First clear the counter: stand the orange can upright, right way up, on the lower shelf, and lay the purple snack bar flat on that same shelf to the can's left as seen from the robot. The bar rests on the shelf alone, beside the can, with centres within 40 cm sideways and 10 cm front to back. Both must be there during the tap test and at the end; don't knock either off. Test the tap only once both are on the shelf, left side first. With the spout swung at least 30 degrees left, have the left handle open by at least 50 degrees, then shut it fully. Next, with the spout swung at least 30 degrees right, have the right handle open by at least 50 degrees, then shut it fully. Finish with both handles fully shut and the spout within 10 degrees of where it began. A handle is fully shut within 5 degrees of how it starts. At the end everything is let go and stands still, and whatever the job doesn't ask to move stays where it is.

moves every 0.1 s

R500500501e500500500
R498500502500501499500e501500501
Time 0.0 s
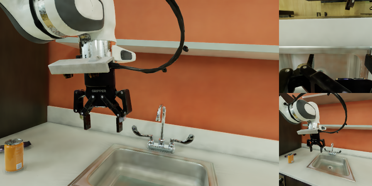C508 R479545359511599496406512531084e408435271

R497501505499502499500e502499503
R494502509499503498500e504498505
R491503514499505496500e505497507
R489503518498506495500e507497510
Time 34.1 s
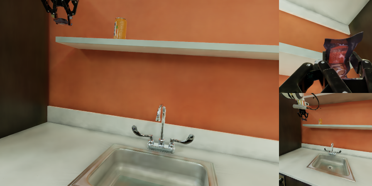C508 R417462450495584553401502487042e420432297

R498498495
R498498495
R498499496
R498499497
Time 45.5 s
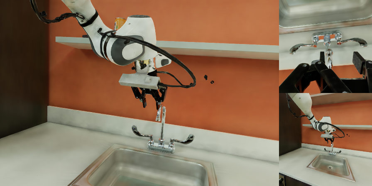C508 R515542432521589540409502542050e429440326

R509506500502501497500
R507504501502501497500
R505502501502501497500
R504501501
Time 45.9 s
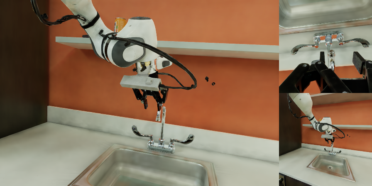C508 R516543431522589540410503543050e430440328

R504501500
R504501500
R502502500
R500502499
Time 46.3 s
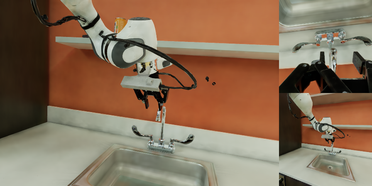C508 R517542432524588541410504544050e430440328

R499502498
R498501498
R498500498
R498499499
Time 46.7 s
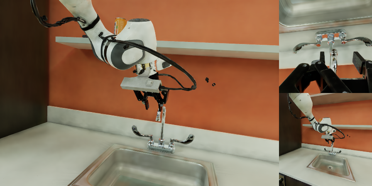C508 R517543432524588541410504544050e430441328

R498498499
R498498499
R498498499
R502506507
R505514515
R510522522
R516528528
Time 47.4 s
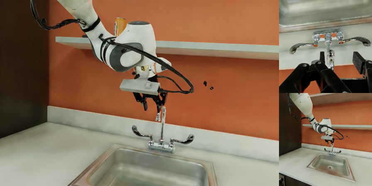C508 R516546434523588542410503543050e430442331

R522531532
R524533535
R524532536
R524531536
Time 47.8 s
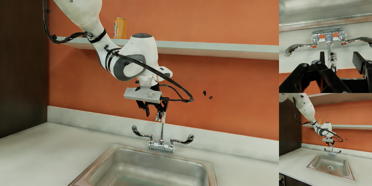C508 R520554441523588541410503543050e433448340

R520523528
R516514520
R504507518501502501500
R493502518501504502500
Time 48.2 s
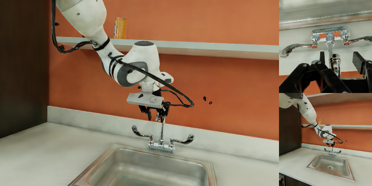C508 R522559446523588541410504544050e435452345

R486501521502510504500
R483501523503515505500
R482502525503519506500
R482502527503521506500
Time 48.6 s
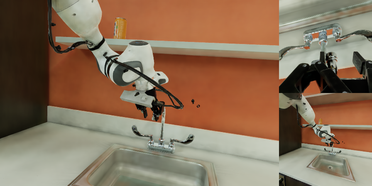C508 R516558451523588541416496555050e432453346

R485503530503523506500
R489503532503523506500
R492504531503522506500
R495504529502520506500
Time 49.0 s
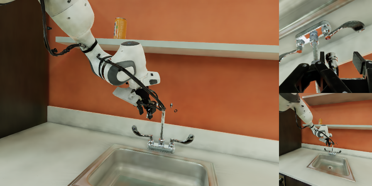C508 R511558458525588541430487570050e428455350

R499504522501514504500
R502504515499509502500
R503504502498506501500
R503503491497504501500
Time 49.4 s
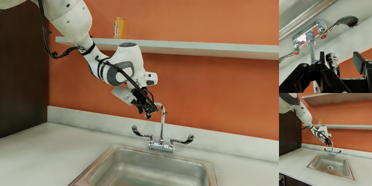C508 R510558461527587541436484575050e426457352

R491503483498506501500
R479503475498508502500
R465503479500510503500
R457502484501511504500
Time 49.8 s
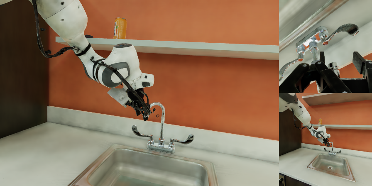C508 R505560457528588539441483579050e423455351

R461506500501512504500
R469512512501513504500
R482520521501513503500
R493529526501514503500
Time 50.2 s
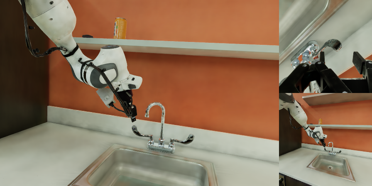C508 R493563460526588539451477584050e417455352

R507537528501513501500
R515542530501512501500
R521544530501510500500
R525544529502508501500
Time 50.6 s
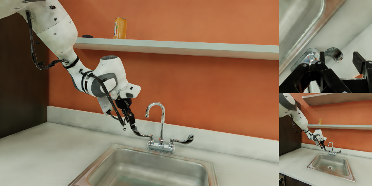C508 R495573465528589537459477588050e418463359

R525532514501505500500
R522520499501502500500
R518509486500497499500
R514502477499492498500
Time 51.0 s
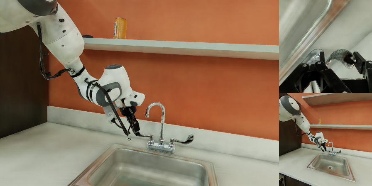C508 R501580464530588537459477588050e422468362

R515499469498488497500
R515498463496486497500
R511497469497489498500
R511496473497489498500
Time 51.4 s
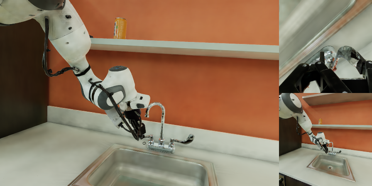C508 R506581456529588538449481584050e428464358

R510496477497489498500
R510497480497489498500
R508498484497492498500
R507498486498493498500
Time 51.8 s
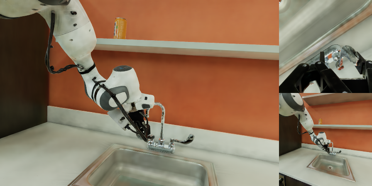C508 R509580451528588539442484580050e433462355

R506498489498493498500
R506499490498493498500
R507499489497494499500
R508499489497494499500
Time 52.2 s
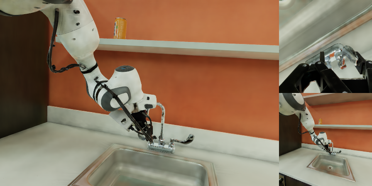C508 R511580450528588539437486577050e435461353

R508499489497494499500
R506499491498495499500
R504499492498496500500
R502500494498497500500
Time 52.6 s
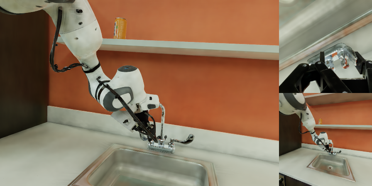C508 R513580448527588540435487574050e437460352

R500500495
R500500495
R500500495
R500499496
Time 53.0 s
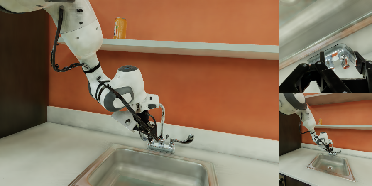C508 R513580448527588539433488573050e437460352

R500500497
R499500498
hold
hold
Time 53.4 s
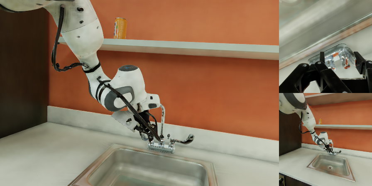C508 R513580447527588539432489573050e438459351

hold
hold
hold
hold
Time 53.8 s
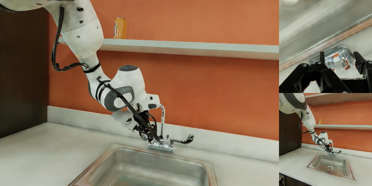C508 R513580447527588539433488573050e438459351

hold
hold
R493500509501501500500
R485500517
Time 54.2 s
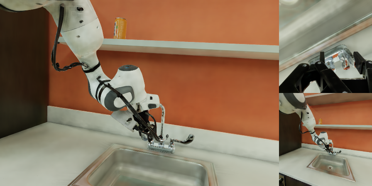C508 R512580447526588539434488574050e437459351

R478500525501502500500
R474500531501503500500
R475501534502508501500
R477503537502513503500
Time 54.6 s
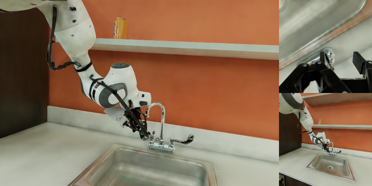C508 R503579454525589539438484577050e432460353

R483505539503515503500
R488505540503515502500
R494506537503513501500
R499506534503511501500
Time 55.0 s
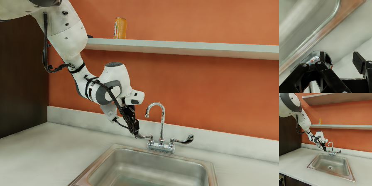C508 R497579462526589537451479584050e426463358

R502506530502509500500
R504505527502508500500
R505505523502506499500
R504504522502505499500
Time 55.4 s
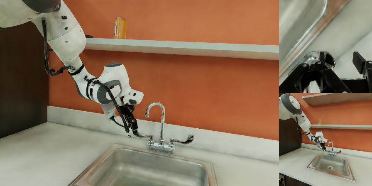C508 R497579467527589536458477588050e424466361

R504504521502504498500
R504504519501503498500
R503504520501503498500
R503503520502503499500
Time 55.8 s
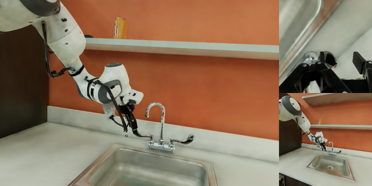C508 R497579469527589536462476589050e423468362

R503503519502503498500
R503503516
R503503514
R503503512
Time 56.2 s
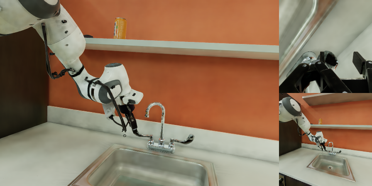C508 R498579471528589536464475590050e423470363

R503503512
R503503511
R502503510
R501503508
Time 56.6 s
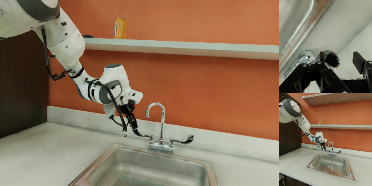C508 R498580472530588536463476590050e422471364

R500502505
R500501504
R500501504
R500501504
R500501504
